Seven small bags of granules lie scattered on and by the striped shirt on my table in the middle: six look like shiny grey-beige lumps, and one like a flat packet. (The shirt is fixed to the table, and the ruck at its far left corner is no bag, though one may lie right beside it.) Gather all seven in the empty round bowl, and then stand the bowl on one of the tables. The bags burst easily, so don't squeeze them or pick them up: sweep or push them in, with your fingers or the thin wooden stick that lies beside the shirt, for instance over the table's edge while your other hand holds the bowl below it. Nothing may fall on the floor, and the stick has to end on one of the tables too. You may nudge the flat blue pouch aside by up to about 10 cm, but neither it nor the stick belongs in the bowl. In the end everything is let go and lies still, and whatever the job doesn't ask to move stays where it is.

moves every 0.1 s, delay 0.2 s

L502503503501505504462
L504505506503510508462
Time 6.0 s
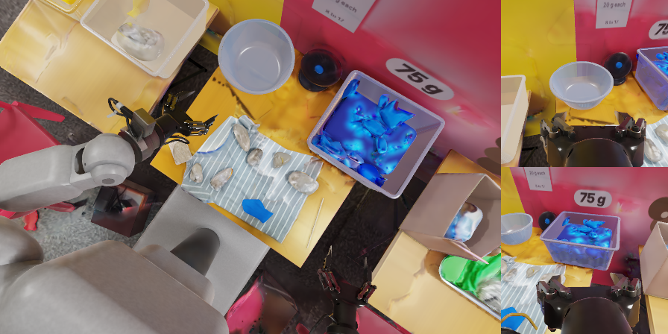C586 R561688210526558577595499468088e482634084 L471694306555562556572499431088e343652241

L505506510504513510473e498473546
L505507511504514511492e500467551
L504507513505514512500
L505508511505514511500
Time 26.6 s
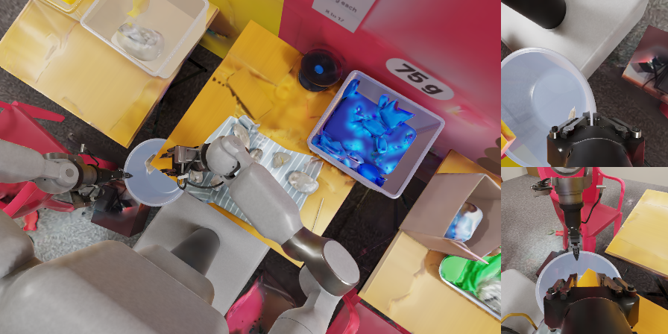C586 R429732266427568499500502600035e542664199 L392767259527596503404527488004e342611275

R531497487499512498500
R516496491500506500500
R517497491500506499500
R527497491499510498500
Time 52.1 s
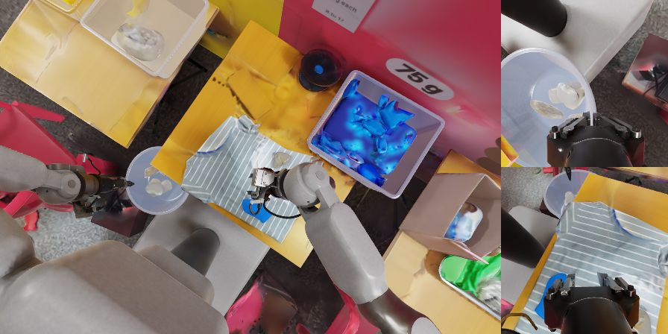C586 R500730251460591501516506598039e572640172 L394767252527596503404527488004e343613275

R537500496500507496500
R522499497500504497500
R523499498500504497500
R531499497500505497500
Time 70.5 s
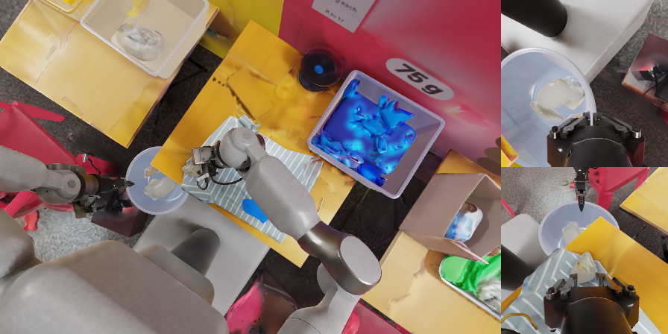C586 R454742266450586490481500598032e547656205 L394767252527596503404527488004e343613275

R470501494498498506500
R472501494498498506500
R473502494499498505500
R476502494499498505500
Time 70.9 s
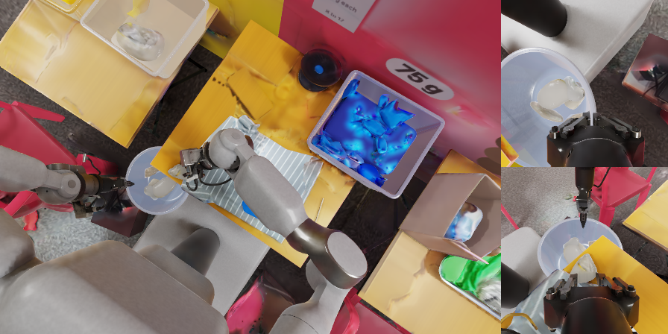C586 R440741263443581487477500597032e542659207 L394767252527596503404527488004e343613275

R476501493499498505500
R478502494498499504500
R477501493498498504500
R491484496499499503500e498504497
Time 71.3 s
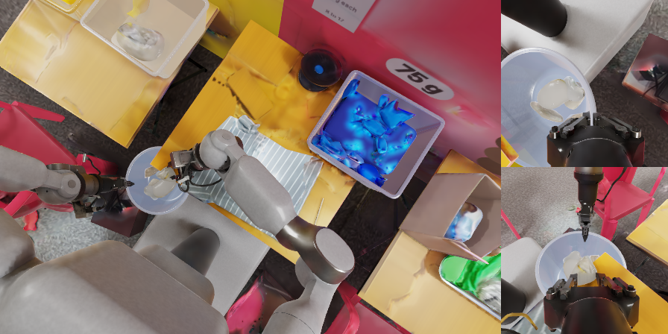C586 R430742260438577484475500597032e538662207 L394767252527596503404527488004e343613275

R504468498e510497495
R520463503501503498500
R529466503502504495500
R534477503502505494500
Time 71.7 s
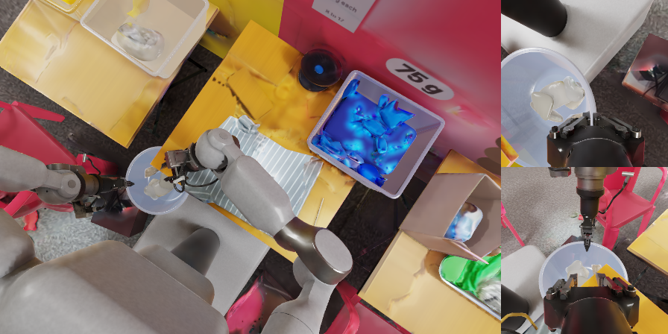C586 R432733260438576484475501597032e540661206 L394767252527596503404527488004e343613275

R532485502502505495500
R530491501501504495500
R530491502501504494500
R530490503501505494500
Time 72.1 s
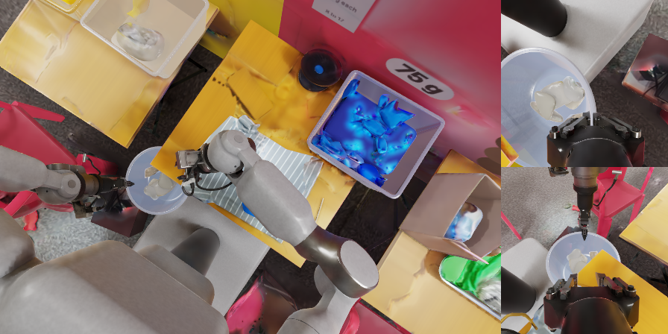C586 R446727261443582489483501599032e549656202 L394767252527596503404527488004e343613275

R528491502501505495500
R517494501501502497500
R513495500501501498500
R514495501501502498500
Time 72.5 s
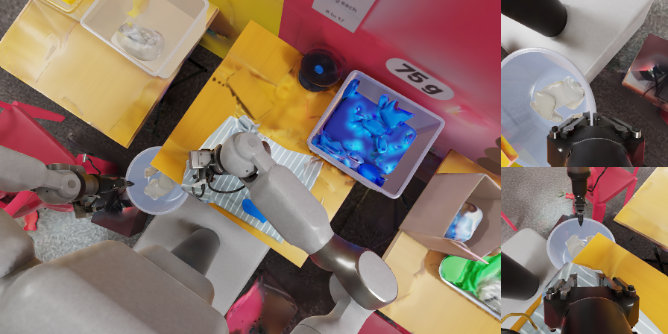C586 R456724262449586493489501599032e555652199 L394767252527596503404527488004e343613275

R515495501501503497500
R511495501500502498500
R508496500500501499500
R508497501
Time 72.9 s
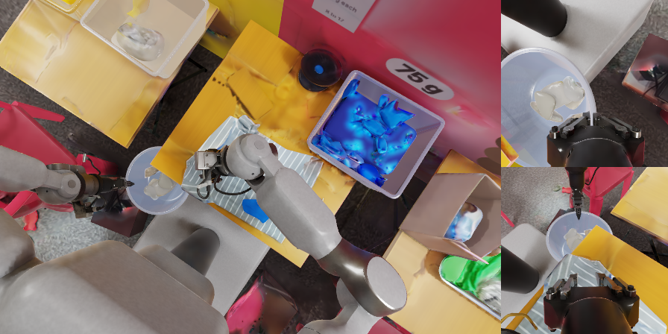C586 R461723262452587496492500600032e558650198 L394767252527596503404527488004e343613275

R507498500500501499500e506492500
R506497500501502498500e506492500
R507498500
R505498499
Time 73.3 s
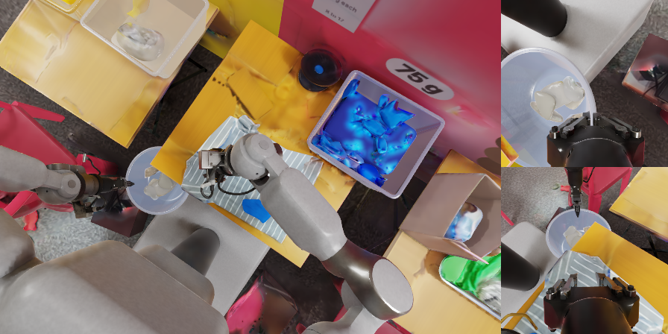C586 R465722263454589497494500600032e559648197 L394767252527596503404527488004e343613275

R503499500
hold
hold
hold
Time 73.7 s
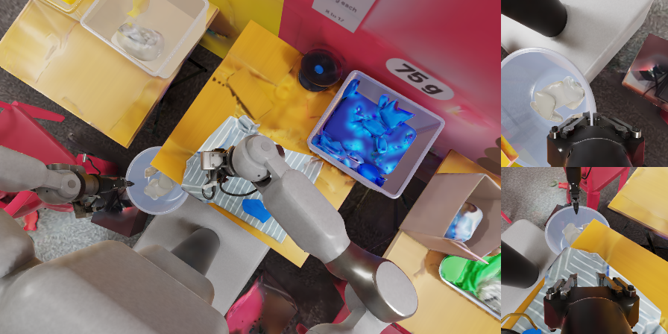C586 R466721263454589497494500600032e560647197 L394767252527596503404527488004e343613275

hold
L489501491
L478501481501499500498
L468502473501498501498
L467501472500498500498
L479501482
L479502482500498501498
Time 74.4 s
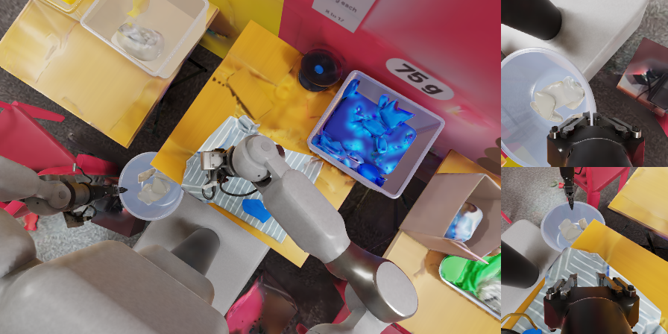C586 R466721263454589498494500600032e560647197 L385767244528596506405529486004e342614274

L477501481
L479501480
L478492484500497501498
L477483485501495499498
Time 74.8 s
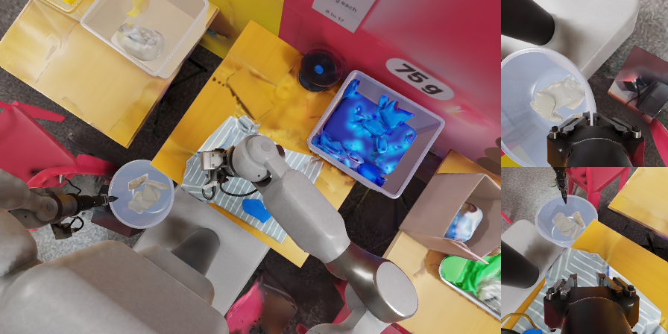C586 R466721263454589498494500600032e560647197 L377767237527596506405528484004e341614273

L474470486500493501498
L480459495500492501498
L489454501500492500498
L489454501499492500498
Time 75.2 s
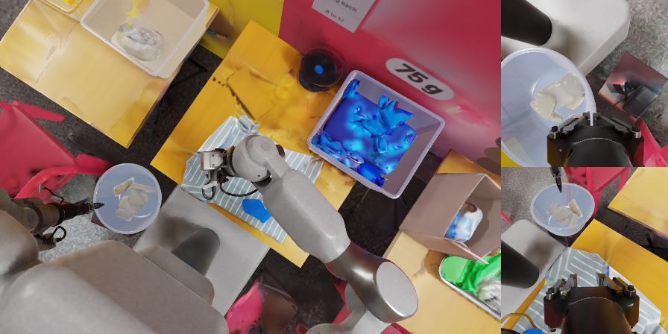C586 R466721263454589498494500600032e560647197 L370758235528596510407529477004e340608271

L490455507499491500498
L489457513499491500498
L493464527500491500498
L495470539501491500498
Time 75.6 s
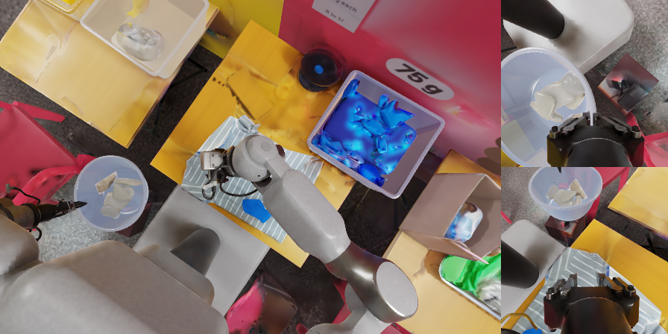C586 R466721263454589498494500600032e560647197 L364738237526596513411529464004e338585267

L499481543502493500498
L500491541501494500498
L503496537501495499498
L501498539502496500498
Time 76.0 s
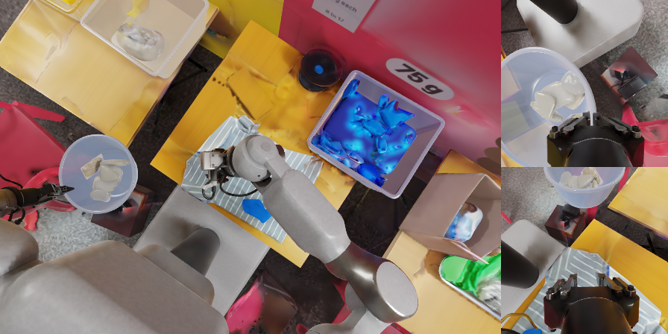C586 R466721263454589498494500600032e560647197 L363729251524596515416528454004e339570262

L501500539501496500498
L502501540501497500498
L501501540501497500498
L501501541501496500498
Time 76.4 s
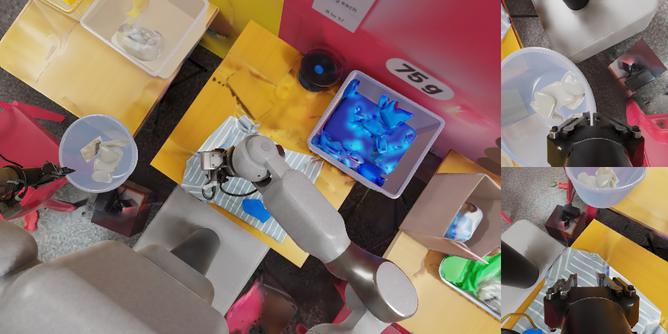C586 R466721263454589498494500600032e560647197 L363729264523596516418528449004e339567260

L500501540502496500498
L501500539502497500498
L502501538501497500498
L503501539501496499498
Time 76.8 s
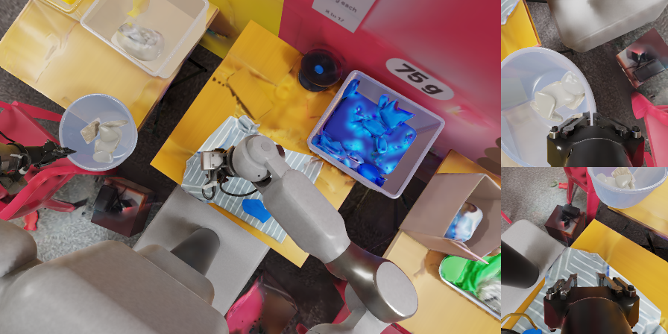C586 R466721263454589498494500600032e560647197 L362730280521596518422528445004e338568258

L502503539501496499498
L501505537501497500498
L502504531501498500498
L502508522
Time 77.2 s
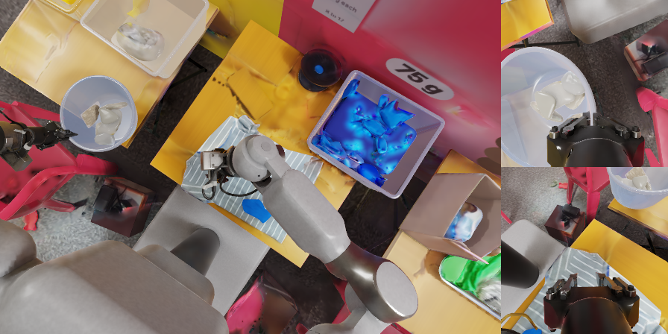C586 R466721263454589498494500600032e560647197 L363731292521596519425528441004e337571259

L501512516501499500498
L501511511
L500509508
L500509506
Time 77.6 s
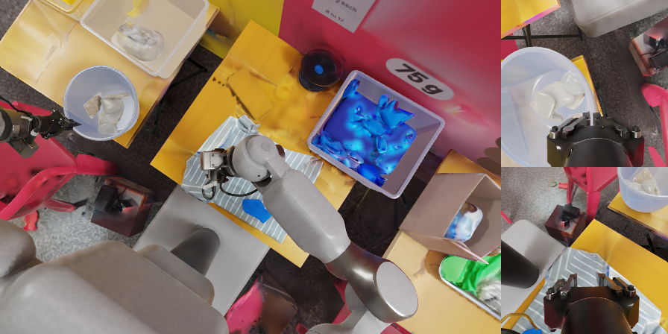C586 R466721263454589498494500600032e560647197 L363735299520596520426528439004e336576261

L500508505
L499507504
L499507503
L499508502
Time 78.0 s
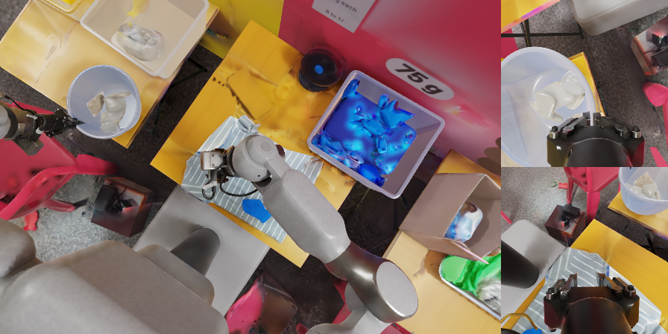C586 R466721263454589498494500600032e560647197 L363739301521596520426529440004e336580262

L499508501
L499505501
hold
hold
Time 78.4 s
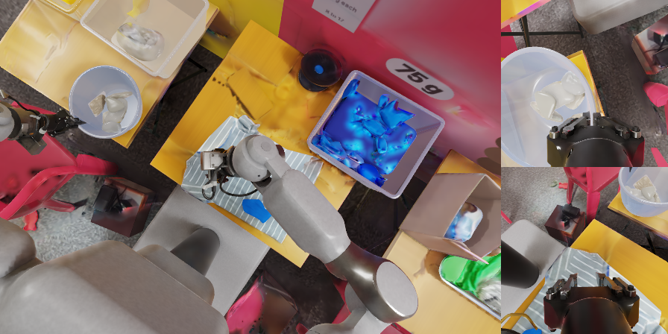C586 R466721263454589498494500600032e560647197 L363741302521596520426529440004e336582263

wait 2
L499501500500499500533
L500500500500499500533
L500500499500500500524
L500500499500500500507
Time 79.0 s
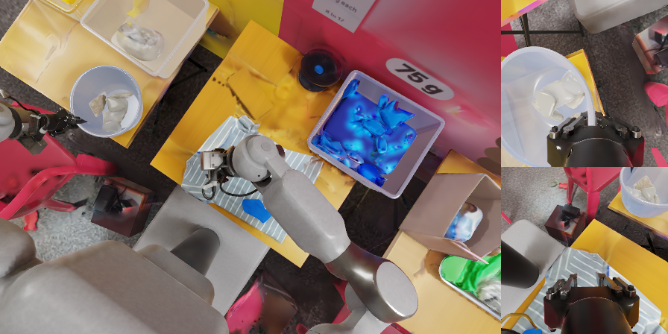C586 R466721263454589498494500600032e560647197 L363741302521596521426529439020e336582264

hold
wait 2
L497489498
L495479496
L493467495
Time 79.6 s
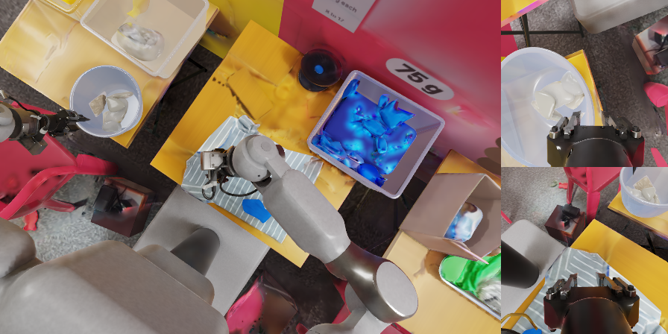C586 R466721263454589498494500600032e560647197 L363741302521596521426529439035e336581263

L495460494
L496456497
L499455498
L500458499
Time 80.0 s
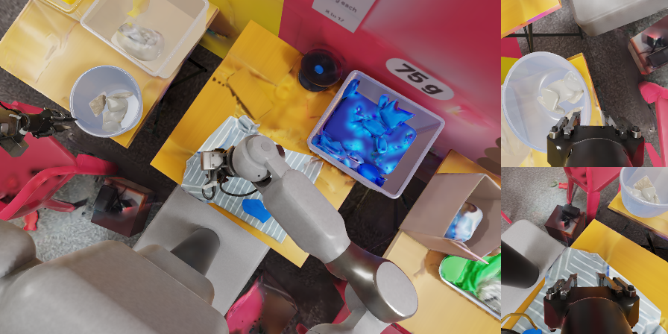C586 R466721263454589498494500600032e560647197 L359725299520596520426528439035e338567255

L500462499
L501478501
L502493502
L503499501
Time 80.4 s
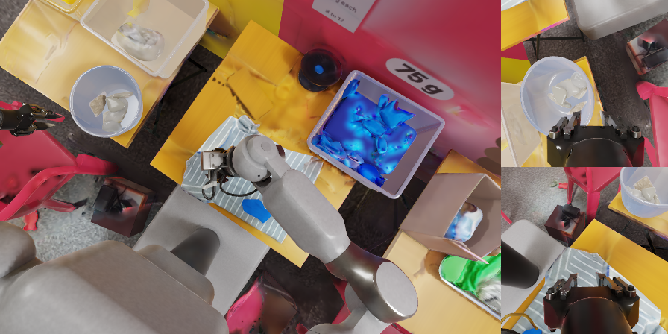C586 R466721263454589498494500600032e560647197 L358711298520596521426528439035e340556248

L502499501
L502499501
L502499501
L502499501
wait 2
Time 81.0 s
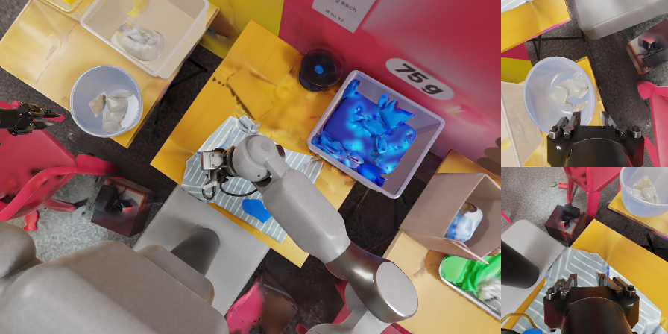C586 R466721263454589498494500600032e560647197 L359711298520596521426529439035e340555247

hold
hold
hold
hold
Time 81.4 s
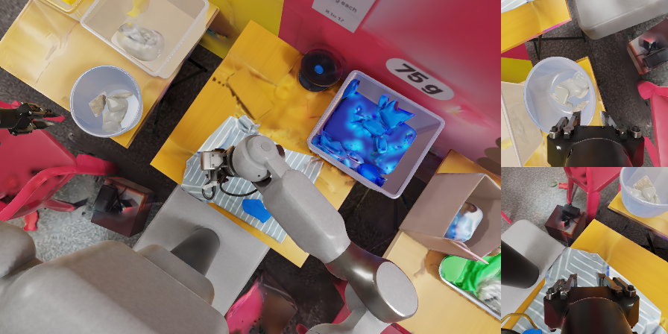C586 R466721263454589498494500600032e560647197 L359711298520596521426529439035e340555247

hold
hold
hold
hold
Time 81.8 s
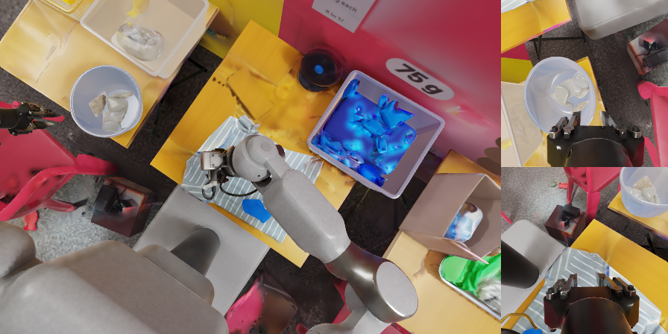C586 R466721263454589498494500600032e560647197 L359711298520596521426529439035e340555247

hold
hold
hold
hold
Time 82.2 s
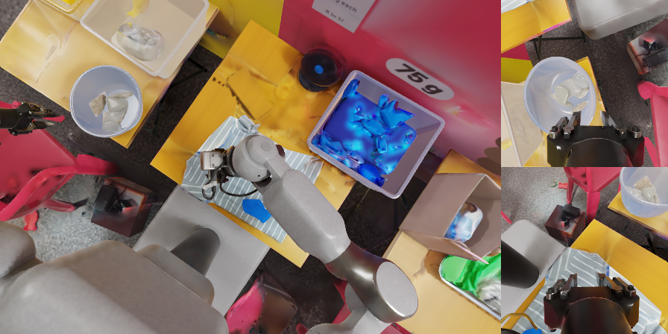C586 R466721263454589498494500600032e560647197 L359711298520596521426529439035e340555247

done
